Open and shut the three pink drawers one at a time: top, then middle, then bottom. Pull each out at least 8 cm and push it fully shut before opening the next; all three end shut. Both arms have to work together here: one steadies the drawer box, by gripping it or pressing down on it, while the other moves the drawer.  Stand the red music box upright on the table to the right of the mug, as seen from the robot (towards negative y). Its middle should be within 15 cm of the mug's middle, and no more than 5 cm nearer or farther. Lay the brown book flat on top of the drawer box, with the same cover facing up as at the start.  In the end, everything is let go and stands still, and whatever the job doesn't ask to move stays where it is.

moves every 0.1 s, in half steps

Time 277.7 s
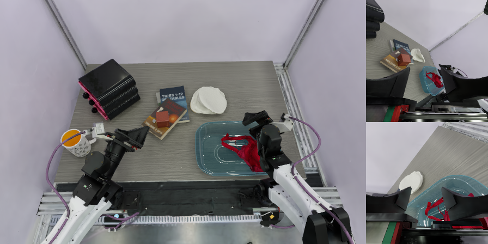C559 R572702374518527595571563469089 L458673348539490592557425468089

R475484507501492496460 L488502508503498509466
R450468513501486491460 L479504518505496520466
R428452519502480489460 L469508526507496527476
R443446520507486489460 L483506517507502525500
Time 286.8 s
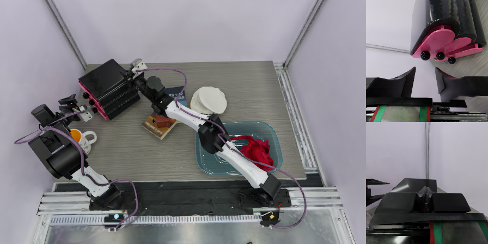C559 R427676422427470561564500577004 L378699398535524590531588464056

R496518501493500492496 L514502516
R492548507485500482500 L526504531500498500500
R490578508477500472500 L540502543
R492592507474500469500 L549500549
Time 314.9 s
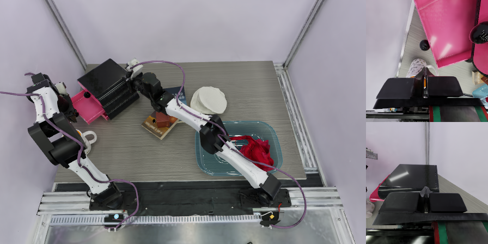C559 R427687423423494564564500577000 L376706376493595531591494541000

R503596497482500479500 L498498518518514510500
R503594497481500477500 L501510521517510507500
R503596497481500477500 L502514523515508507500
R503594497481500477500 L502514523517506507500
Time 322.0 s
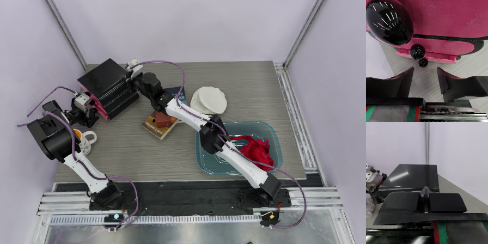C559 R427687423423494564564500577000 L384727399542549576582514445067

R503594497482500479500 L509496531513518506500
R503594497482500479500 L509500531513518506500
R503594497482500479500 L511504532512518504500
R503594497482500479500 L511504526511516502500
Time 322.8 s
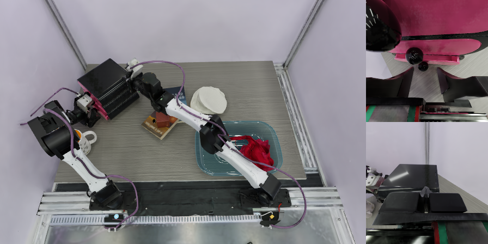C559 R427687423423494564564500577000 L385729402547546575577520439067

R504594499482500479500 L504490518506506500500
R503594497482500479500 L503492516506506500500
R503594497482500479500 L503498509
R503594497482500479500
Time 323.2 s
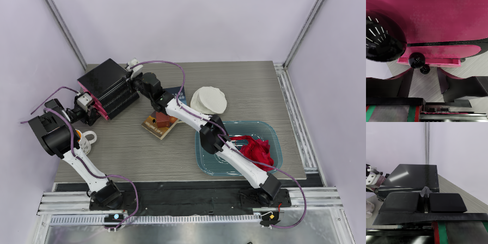C559 R427687423423494564564500577000 L385728404549544575575521438067

R503594497482500479500
R503594497482500479500
R503594497482500479500
R503594497482500479500
R504594499482500479500
R504594499482500479500
R503594497482500479500 L499500498498498501460
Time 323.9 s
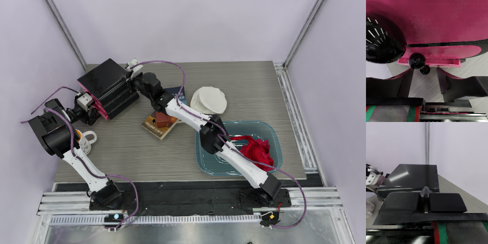C559 R427687423423494564564500577000 L385728404549544575575522438062

R503594497482500479500 L499500498498498501460
R503594497482500479500 L499500498498498501464
R503594497482500479500 L501502497497498499490
R503594497482500479500 L501502497497498499491
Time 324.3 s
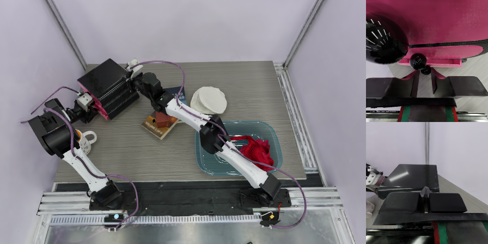C559 R427687423423494564564500577000 L385728404549544575575523438030

R503594497482500479500 L501502497497498499491
R503594497482500479500 L491504486494496508490
R503594497482500479500 L481506475491492516490
R503594497482500479500 L471506466489490523490
R503594497482500479500 L467508459486490528490
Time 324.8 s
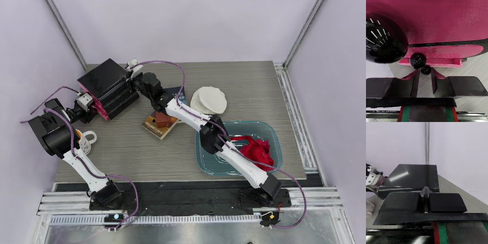C559 R427687423423494564564500577000 L384728404547546575575523438030

R503594497482500479500 L466508457485490531490
R503594497482500479500 L470508464488492525490
R503594497482500479500 L470508464490494525490
R503594497482500479500 L469506466491494524490
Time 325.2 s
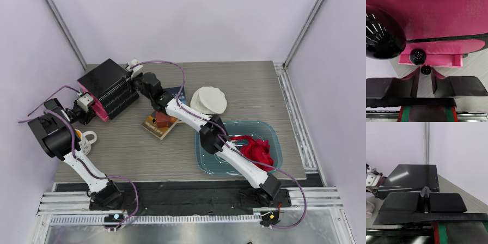C559 R427687423423494564564500577000 L383728401543552574575525439030

R504594499482500479500 L468506463490494525490
R504594499482500479500 L466508463490494527490
R504594499482500479500 L465508461490494527490
R503594497482500479500 L469506466491496524490
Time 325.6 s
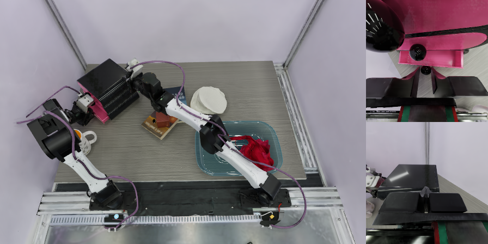C559 R427687423423494564564500577000 L381728399539555574575526440030

R503594497482500479500 L472506469493496522490
R503594497482500479500 L476506474495498521490
R503594497482500479500 L478506478496498518490
R503594497482500479500 L478506478496498518490
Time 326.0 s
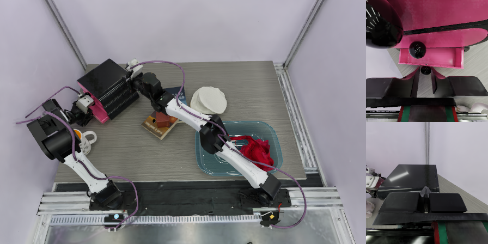C559 R427687423423494564564500577000 L380728398538557573575527440030

R503594497482500479500 L480506479495498517490
R503594497482500479500 L481506481495498517490
R503594497482500479500 L487506486496500512490
R503594497482500479500 L491504493498500507490
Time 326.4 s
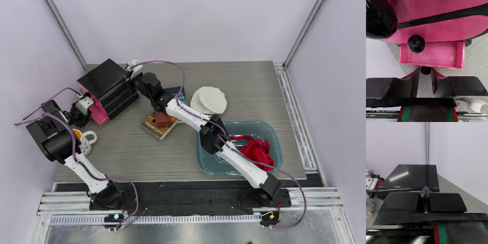C559 R427687423423494564564500577000 L378729396534560572574531440030

R503594497482500479500 L497504497
R503594497482500479500
R503594497482500479500
R503594497482500479500 L501502502
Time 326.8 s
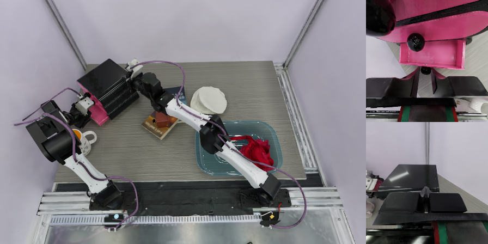C559 R427687423423494564564500577000 L378729395533561572573532440030

R503594497482500479500 L501504502
R503594497482500479500 L501504502
R503594497482500479500 L501504502
R503594497482500479500 L501504502
R504594499482500479500 L501504502
R504594499482500479500
R503594497482500479500 L501504502500500500526
R503594497482500479500 L501504502500500500526
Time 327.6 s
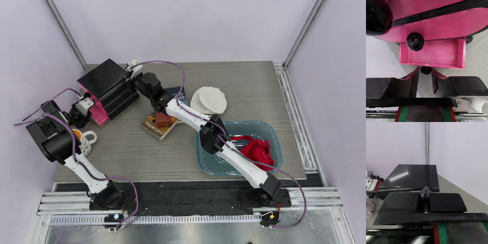C559 R427687423423494564564500577000 L377729395532562572572533439043

R503594497482500479500 L501502504499500498522
R503594497482500479500 L505494507502498493500
R503594497482500479500 L507494508503500490500
R503594497482500479500 L507492508503500490500
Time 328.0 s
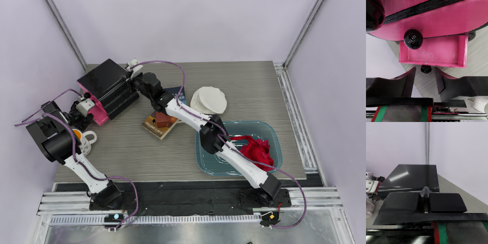C559 R427687423423494564564500577000 L377730395531563572572534439055

R503594497482500479500 L508494506501500491500
R503594497482500479500 L506480504501498491500
R503594497482500479500 L503466503502498493500
R503594497482500479500 L501454502502496495500
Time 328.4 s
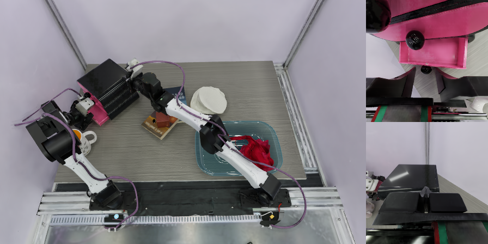C559 R427687423423494564564500577000 L377729395532562572573533440055

R503594497482500479500 L499444498
R503594497482500479500 L498434494
R503594497482500479500 L495422493504496499500
R504594499482500479500 L494416494504496501500
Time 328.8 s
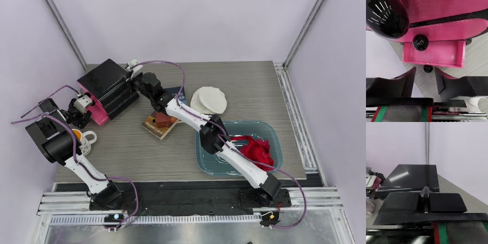C559 R427687423423494564564500577000 L376725395531562572575531441055

R504594499482500479500 L495418491504494501500
R503594497482500479500 L499432490500482494460
R503594497482500479500 L500446489495468485460
R503594497482500479500 L500456489491456480460
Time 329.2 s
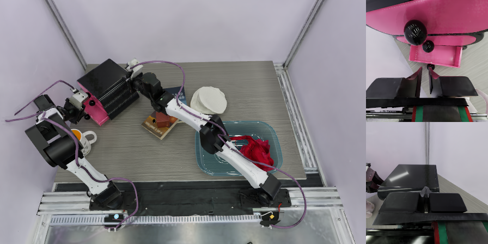C559 R427687423423494564564500577000 L376718395529561574580528447014

R503594497482500479500 L501466491488450479482
R503594497482500479500 L499474492488446479488
R503594497482500479500 L504478492488444479500
R503594497482500479500 L502480493491442480500
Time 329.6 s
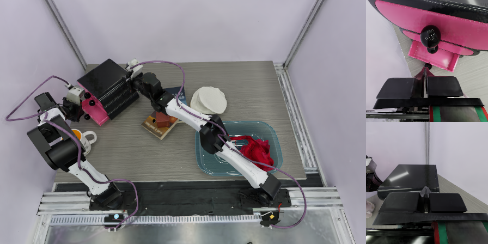C559 R427687423423494564564500577000 L377716394519563575593513465000

R503594497482500479500 L500478494491442480500
R503594497482500479500 L498476494493440481500
R503594497482500479500 L497476497496440482500
R503594497482500479500 L497478492496440482500
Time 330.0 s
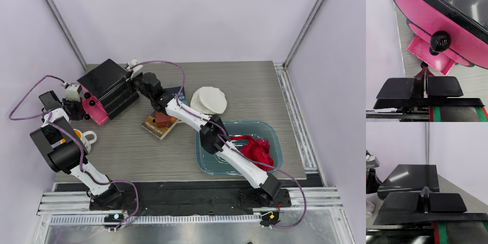C559 R427687423423494564564500577000 L380716393509566575599500489000

R503594497482500479500 L497478492498440482500
R503594497482500479500 L495478493498440482500
R503594497482500479500 L495478493498440482500
R503594497482500479500 L497480492499440484500
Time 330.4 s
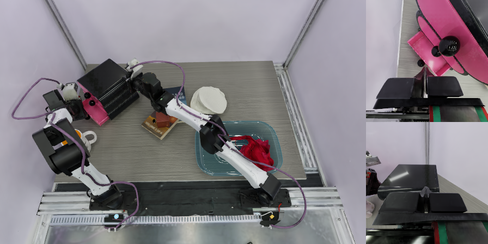C559 R427687423423494564564500577000 L381716393498569573598487514000

R503594497482500479500 L497480492499440484500
R503594497482500479500 L499484492499438484500
R503594497482500479500 L498484494499438484500
R504594499482500479500 L500488494498438482500
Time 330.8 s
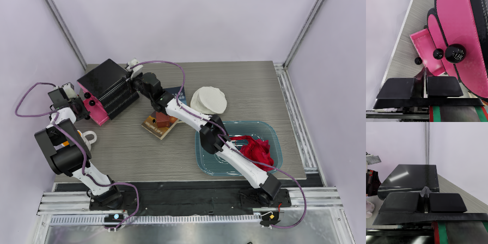C559 R427687423423494564564500577000 L383716393488572569589477539000

R503594497482500479500 L501492496496438482500
R503594497482500479500 L502494495496442482500
R503594497482500479500 L503496497495446485500
R503594497482500479500 L500496500496452489500
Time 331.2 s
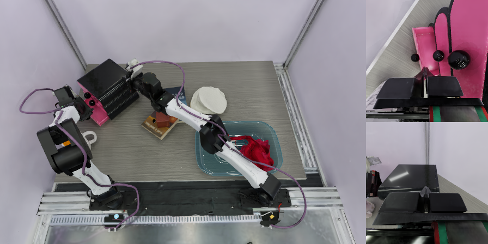C559 R427687423423494564564500577000 L386717394481575564575469559000

R504594499482500479500 L497494503497454491500
R503594497482500479500 L496494506497456491500
R503594497482500479500 L494496508495456491500
R503594497482500479500 L491498505496466495500
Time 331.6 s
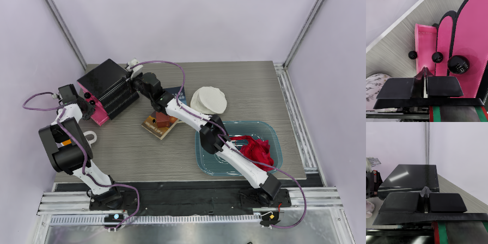C559 R427687423423494564564500577000 L388717395477577559561464571000

R503594497482500479500 L489500500496476499500
R503594497482500479500 L486498496495484504500
R503594497482500479500 L486496496496488508500
R503594497482500479500 L486494496496492508500
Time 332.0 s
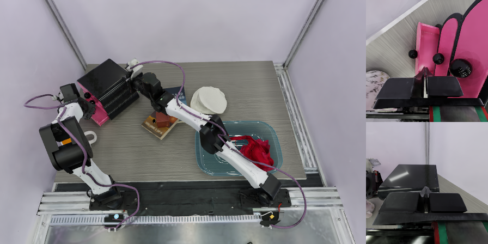C559 R427687423423494564564500577000 L388718395474578557555464575000

R503594497482500479500 L487494498496494508500
R503594497482500479500 L489494500498498507500
R503594497482500479500 L494496500
R503594497482500479500
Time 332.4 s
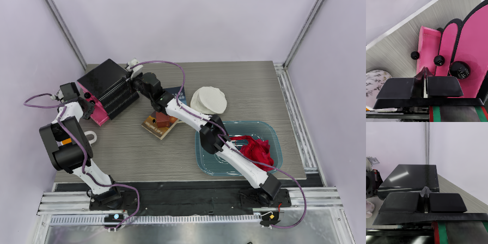C559 R427687423423494564564500577000 L386717395470578555554466577000

R503594497482500479500
R503594497482500479500
R503594497482500479500
R503594497482500479500 L506512504
R504594499482500479500 L510520509
R504594499482500479500 L509534507
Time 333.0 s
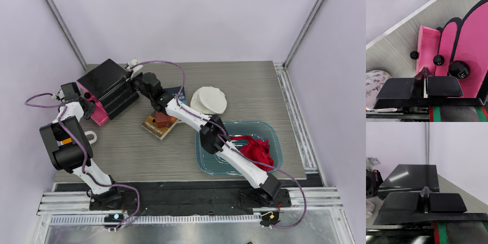C559 R427687423423494564564500577000 L387717396471578555555466576000

R503594497482500479500 L504544505
R503594497482500479500 L500550500
R503594497482500479500 L497548499
R503594497482500479500 L492534494498504501500
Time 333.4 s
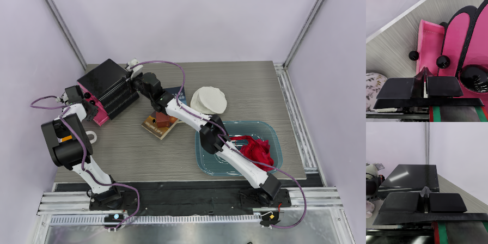C559 R427687423423494564564500577000 L388724396472579554555467577000

R503594497482500479500 L487520488494510500500
R503594497482500479500 L484510484490518501500
R503594497482500479500 L486506484485522501500
R503594497482500479500 L486506484483524500500
